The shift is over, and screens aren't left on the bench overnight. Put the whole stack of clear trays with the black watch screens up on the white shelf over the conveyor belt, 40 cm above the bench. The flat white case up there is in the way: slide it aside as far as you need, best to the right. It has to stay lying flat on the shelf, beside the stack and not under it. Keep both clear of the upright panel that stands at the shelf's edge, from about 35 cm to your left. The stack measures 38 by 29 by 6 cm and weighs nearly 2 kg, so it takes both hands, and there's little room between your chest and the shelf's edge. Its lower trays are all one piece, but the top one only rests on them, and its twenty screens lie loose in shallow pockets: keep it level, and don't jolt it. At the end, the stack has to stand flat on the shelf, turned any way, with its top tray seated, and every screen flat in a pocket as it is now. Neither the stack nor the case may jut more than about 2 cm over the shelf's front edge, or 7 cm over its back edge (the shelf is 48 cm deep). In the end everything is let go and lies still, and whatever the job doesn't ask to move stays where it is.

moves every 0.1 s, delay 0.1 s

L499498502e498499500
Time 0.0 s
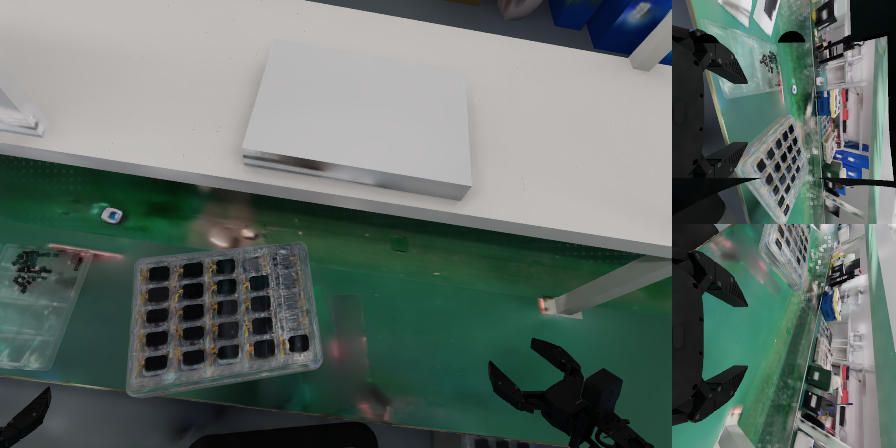C562 R607699289466558573591502541108e580672170 L385701275529557577594498466108e422680167

L497493506502501501500e492498500
L494485513504502503500e485495501
L491479518505502504500e477492502
L490471524506503505500e470489503
L491464530508504505500e464485506
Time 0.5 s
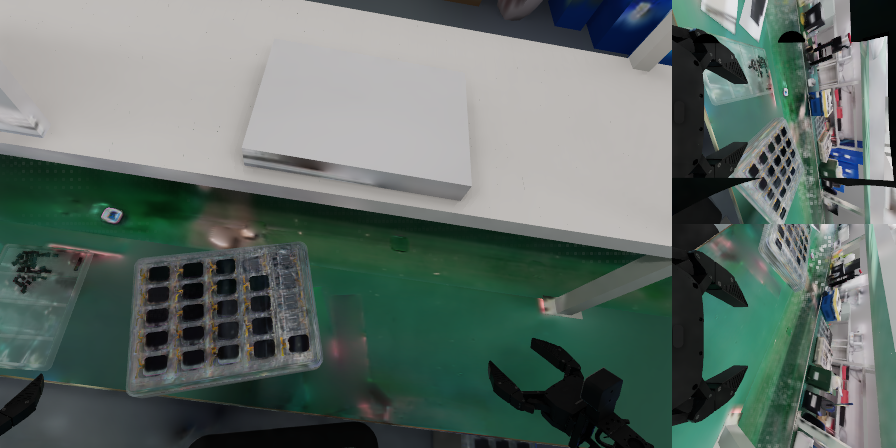C562 R607699289466558573591502541108e580672170 L382694282529553580593504464108e415677168

L494457535509504505500e459481508
L498452538509504505500e456477511
L504446542510505505500e453472515
L511442545510506503500e452468520
L518440546509507502500e453464525
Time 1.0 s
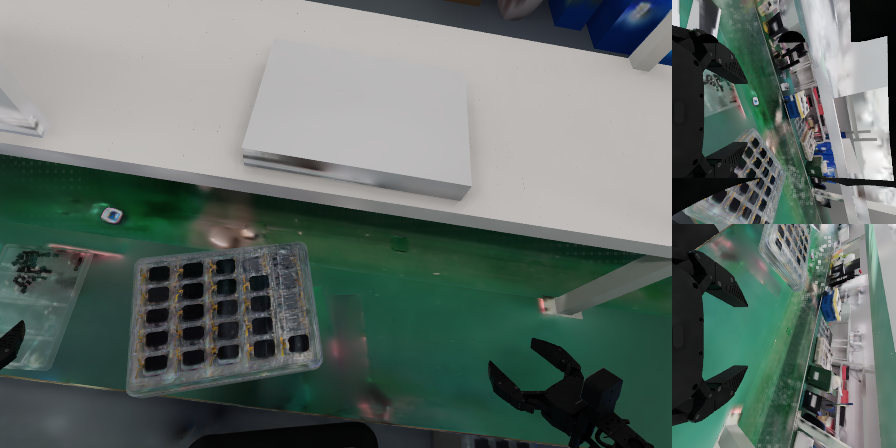C562 R607699289466558573591502541108e580672170 L382668302532541586589518459108e394666173

L526439546509507501500e456460530
L534440545508507499500e460457533
L542443543506507498500e464455537
L548446542504506497500e470453542
L555451539503506496500e476452544
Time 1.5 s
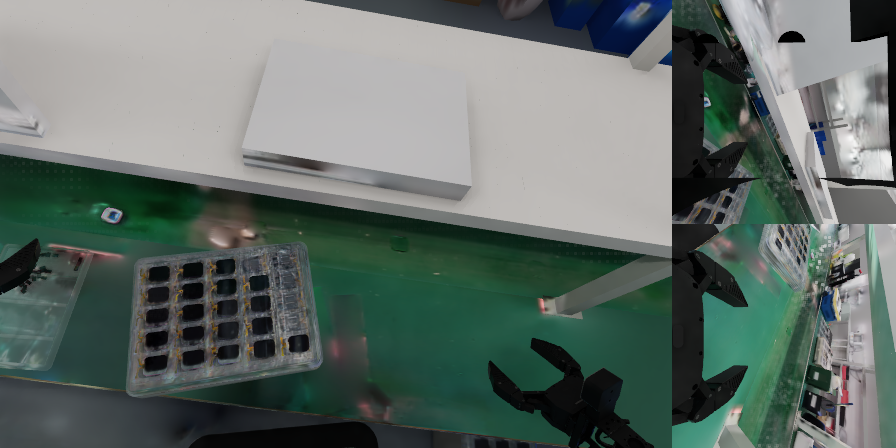C562 R607699289466558573591502541108e580672170 L399637326543527586584522451108e373645190

L559457535501506496500e482452546
L562465532498505496500e489454548
L563471528497504496500e495456548
L563477523496504496500e501459546
L562485519494504496500e505463544
